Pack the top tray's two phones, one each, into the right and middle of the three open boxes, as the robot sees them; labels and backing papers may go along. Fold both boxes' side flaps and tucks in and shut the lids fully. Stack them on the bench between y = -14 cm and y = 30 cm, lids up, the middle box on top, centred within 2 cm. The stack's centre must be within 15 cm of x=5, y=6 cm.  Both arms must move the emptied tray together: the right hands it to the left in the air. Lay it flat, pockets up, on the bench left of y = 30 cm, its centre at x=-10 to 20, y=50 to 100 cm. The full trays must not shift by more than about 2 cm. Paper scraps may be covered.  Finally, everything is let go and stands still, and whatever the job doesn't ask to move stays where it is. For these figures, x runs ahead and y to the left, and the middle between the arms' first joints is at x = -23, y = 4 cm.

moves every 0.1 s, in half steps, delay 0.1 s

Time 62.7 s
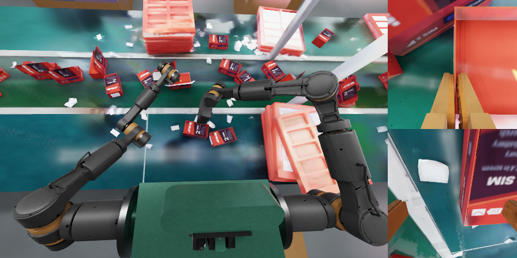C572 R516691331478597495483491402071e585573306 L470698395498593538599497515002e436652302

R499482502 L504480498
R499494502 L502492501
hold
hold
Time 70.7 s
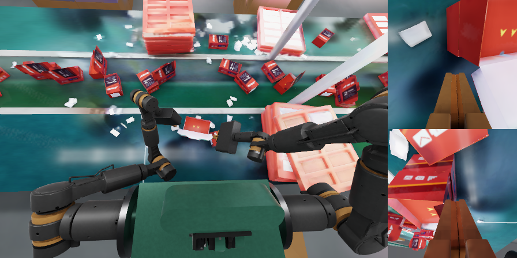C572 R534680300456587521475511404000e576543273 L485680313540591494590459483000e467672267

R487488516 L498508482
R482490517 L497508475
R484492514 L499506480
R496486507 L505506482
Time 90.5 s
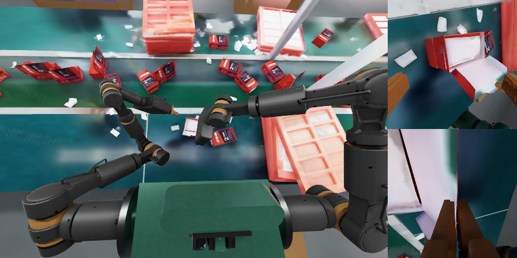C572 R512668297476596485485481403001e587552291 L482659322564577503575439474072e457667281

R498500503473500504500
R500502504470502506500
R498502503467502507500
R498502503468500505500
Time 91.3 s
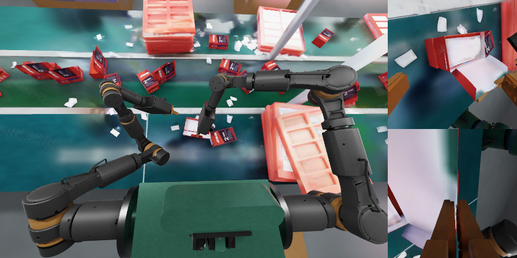C572 R513668298470578445488440421001e598579311 L482659322564577503575439474072e457667281

R498502503465502506500
R498504503468502505500
R498504503468500505500
R496504502468500505500
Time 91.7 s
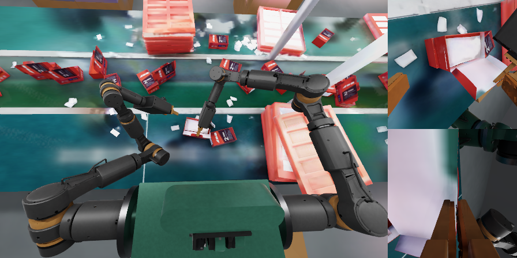C572 R513668298467560427491421440001e598594316 L482659322564577503575439474072e457667281

R496504502473502504500e477548502
R497504501479502503500e477534499
R499502502500500500515
R498500499518500498515
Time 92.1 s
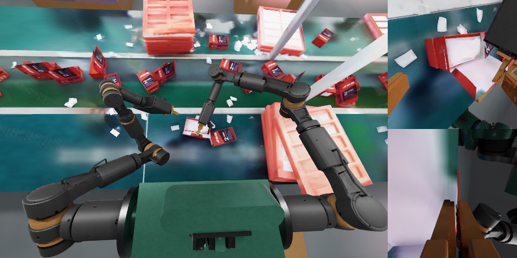C572 R512668299465545418492411454004e594603317 L482659322564577503575439474072e457667281

R499498497529498495532
R503498499533498493523
R504496498535500494537
R502496497535500494526
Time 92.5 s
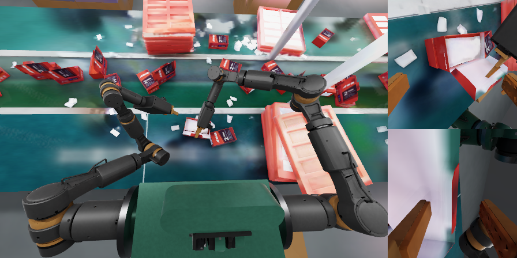C572 R511668298467563430490424436041e596591315 L482659322564577503575439474072e457667281

R504498500535498494525
R504502505535498494513
R503506507535500494500e497440475
R503508509535500494500e494444470
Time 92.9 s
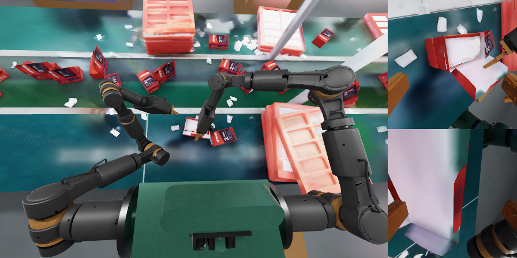C572 R512669299470581450487444418072e596574309 L482659322564577503575439474072e457667281

R503506507533498493500
R503508509536500492500
R503510509535500494500
R505508510535498494500
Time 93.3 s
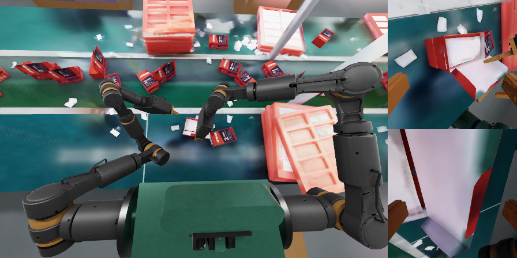C572 R512671301473593474484469406072e591561300 L482659322564577503575439474072e457667281

R505506510530498494500
R505506510525500495500
R505500518514500497500
R506494523
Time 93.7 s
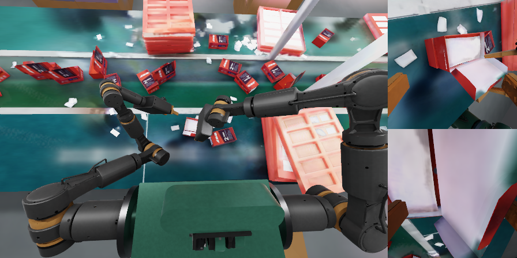C572 R513673304477597493484489402072e584552290 L482659322564577503575439474072e457667281

R501494520
R501494520
R503494525
R501496520
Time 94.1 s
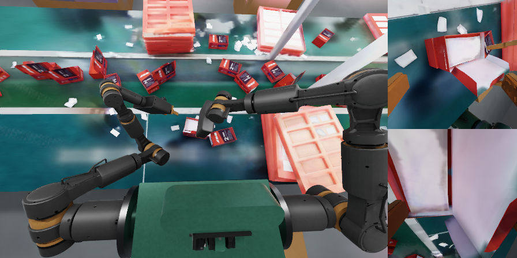C572 R514672309478597494484490402072e585553291 L482659322564577503575439474072e457667281

R502498518
R505500525
R503502521
R501506520
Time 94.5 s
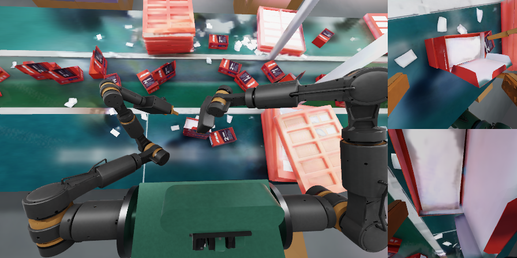C572 R515671313478597494484490402072e586554293 L482659322564577503575439474072e457667281

R504508524
R502506518
R502508518
R505512522
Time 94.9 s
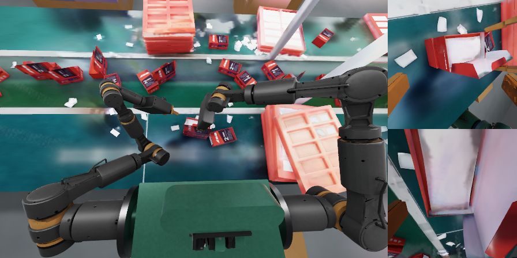C572 R515673317477597494484490402072e587557296 L482659322564577503575439474072e457667281

R504510517
R501510517
R503514521
R504512517
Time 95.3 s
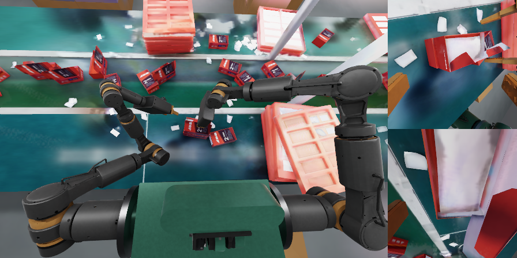C572 R515675322477597494484490402072e587560298 L482659322564577503575439474072e457667281

R502512516
R502516518
R503514514
R504514517
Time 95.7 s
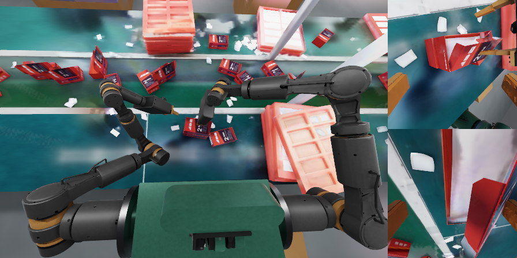C572 R516678325477597494484490402072e588563301 L482659322564577503575439474072e457667281

R504518519
R503514514
R501514513
R501516513
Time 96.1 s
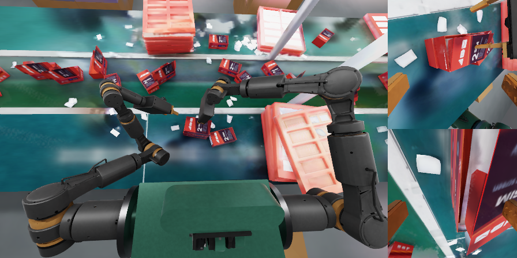C572 R517681329477597494484490402072e588566303 L482659322564577503575439474072e457667281

R502516511
R500508507
R501490503503500499491
R500476500503500499491
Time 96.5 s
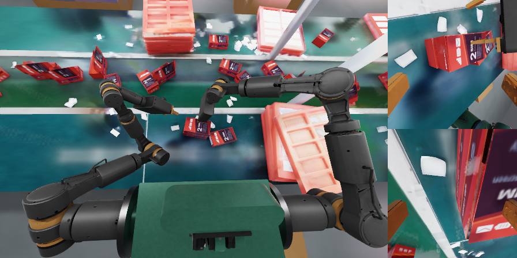C572 R517683331477597494484491402069e588568304 L482659322564577503575439474072e457667281

R500482500
R499482502500500500489
R500476500500500500489
R499484502
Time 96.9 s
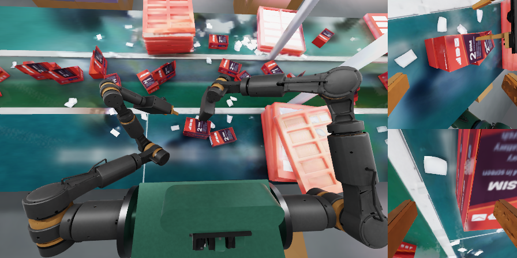C572 R518679331478597495484492402056e588566303 L482659322564577503575439474072e457667281

R499484502500500500490
R500474500500500500490
R500482500500500500495
R500494500
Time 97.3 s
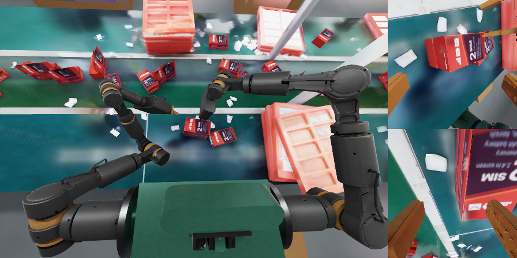C572 R518675331478597495484491402045e589564302 L482659322564577503575439474072e457667281

hold
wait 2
R515500503e509498501
R558496509500496493500e532492502
R616490513496492483500e560484503
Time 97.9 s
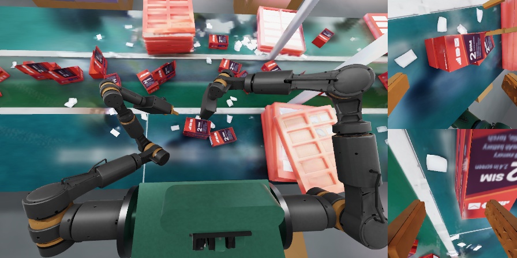C572 R521674331479598495485491402044e592563301 L482659322564577503575439474072e457667281

R663486510493492481500e588476500
R698478500490490479500e613472492
R723470480485486476500e631472482
R732466458481486478500e642476468
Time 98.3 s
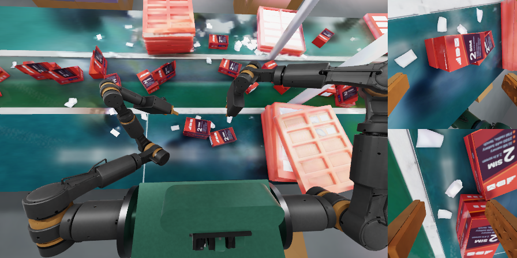C572 R559670331496599487492486401044e612558300 L482659322564577503575439474072e457667281

R727462433476486482500e648480455
R712462411473484487500e645486442
R688464398473484494500e639494433
R661468392472486499500e626504427
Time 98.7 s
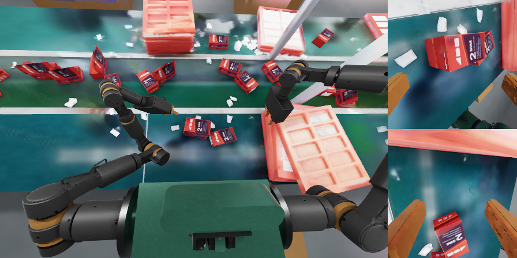C572 R607663315512594469503468405044e642554290 L482659322564577503575439474072e457667281

R629474397475488503500e607510431
R596478410479488503500e585512438
R566486431483492504500e562514452
R536494459491496503500e536508471
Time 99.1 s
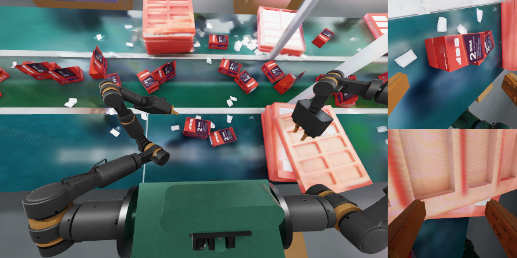C572 R633657294515587454513452413044e663556277 L482659322564577503575439474072e457667281

R511498486e512502489
hold
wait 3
R506498502502500501500e507500493
R524490504507500504500e525502469
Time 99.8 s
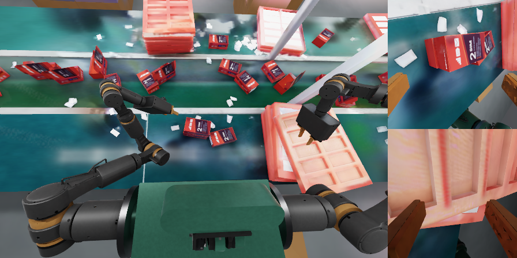C572 R637657291515586452514450415044e668557272 L482659322564577503575439474072e457667281

R547480504511502509500e548506441
R567474503514506511500e567516415
R583474497519506515500e577530393
R591480488522506517500e582546374
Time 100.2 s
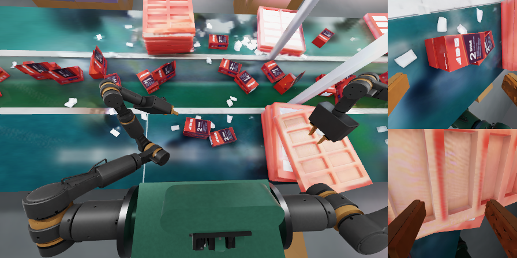C572 R648652291508591460517459410044e679560259 L482659322564577503575439474072e457667281

R592488479523506520500e579566368
R588498471524504522500e571588365
R581512464524504522500e559604369
R566524461524504522500e544616381
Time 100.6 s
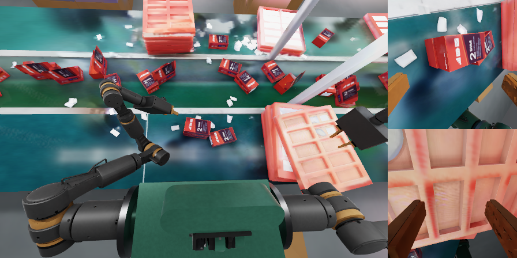C572 R669650287494597476519478404044e694575231 L482659322564577503575439474072e457667281

R549534465522502521500e529620400
R536540471519500519500e518614421
R523542472514500519500e506600439
R511530486513500513500e502580461
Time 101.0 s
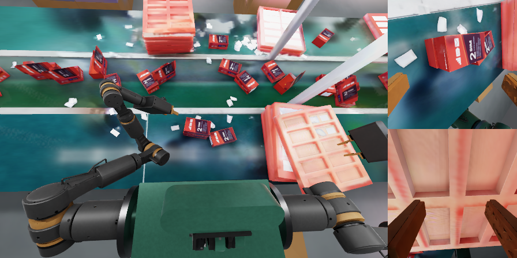C572 R679657279479597491521495402044e701598211 L482659322564577503575439474072e457667281

R504518493507500507500e499546480
R501508498e500516493
hold
hold
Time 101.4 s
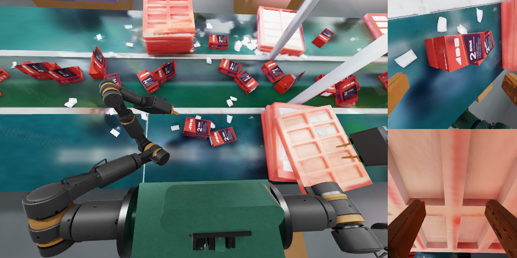C572 R681660278475597495522501402044e701608206 L482659322564577503575439474072e457667281

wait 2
R496510500
R492522497
R492526497
R491526499
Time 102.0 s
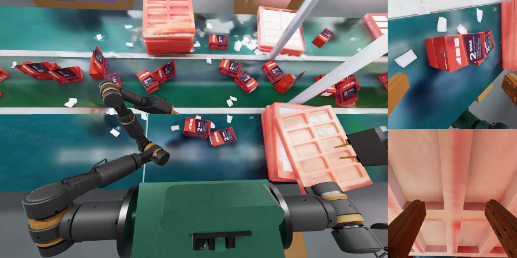C572 R680663278475597496522501402044e701609206 L482659322564577503575439474072e457667281

R489524498
R491524496
R492524497
R492524497500502500500
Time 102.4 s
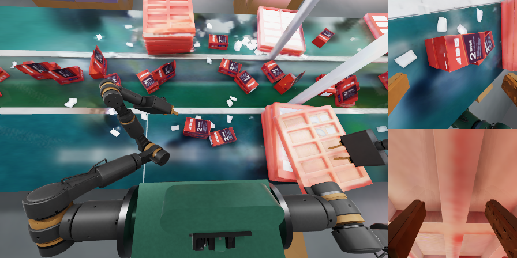C572 R678669277475597496522501402044e700611205 L482659322564577503575439474072e457667281

R494516498
R497506501499500502460
R500500500500500500460
R501500498500500500466
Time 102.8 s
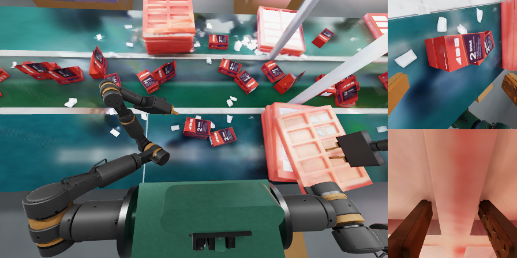C572 R677672277475597496521501402028e700613205 L482659322564577503575439474072e457667281

R500500500500500500477
R500500500500500500479
R500500500500500500479
R500500500500500500479
R500488500
R500476500
R500480500
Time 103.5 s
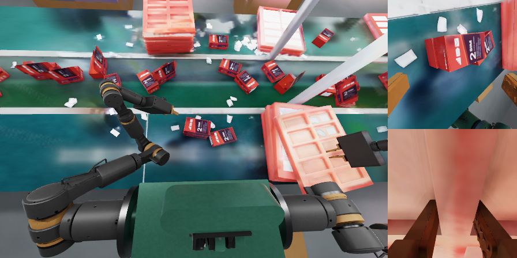C572 R677670277475597495521500402022e700612205 L482659322564577503575439474072e457667281

R500480500
R499474502
R501480503
R502480501
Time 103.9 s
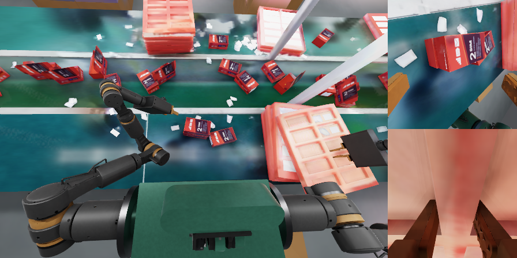C572 R677666277475597495522501402022e701611205 L482659322564577503575439474072e457667281

R500474500
R502480501
R502494501
hold
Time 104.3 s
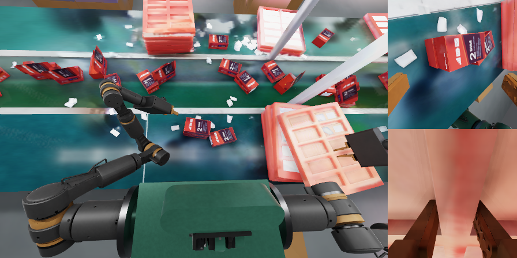C572 R677662277475597495521501402022e701609206 L482659322564577503575439474072e457667281

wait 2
R496500502e501496503
R485500505500504496490e501490503
R471500508500506493490e501484506
R456502509500506493490e501478510
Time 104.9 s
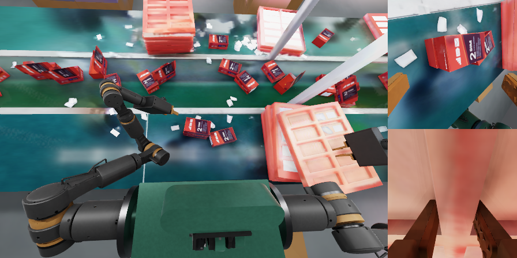C572 R675662278476597496519500402022e701607206 L482659322564577503575439474072e457667281

R440502509503508492490e500472512
R426502504503508492490e501468513
R415504499502508494490e500468519
R406506491501508498490e500468522
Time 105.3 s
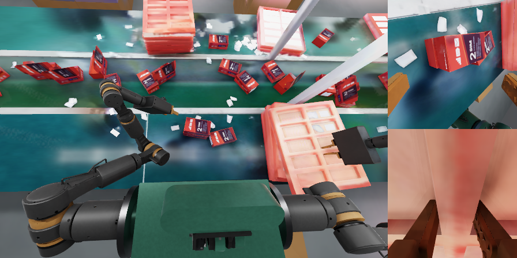C572 R660662279481598499512501401022e701602209 L482659322564577503575439474072e457667281

R400504481502508501490e499468521
R399502472500506504490e499470521
R401502465497504508490e499474523
R414500461497504508490e499480521
